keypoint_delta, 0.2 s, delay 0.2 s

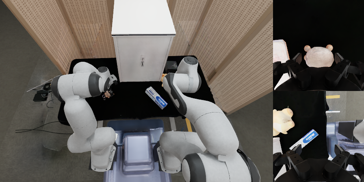R 278 823 472, 0 100 0, -2 0 -100, 85. L -229 1095 629, 0 100 0, 57 0 -82, 85. Camera 1122, 2 86 51, 100 -2 0

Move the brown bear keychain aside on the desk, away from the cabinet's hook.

L500500498503500496498500504
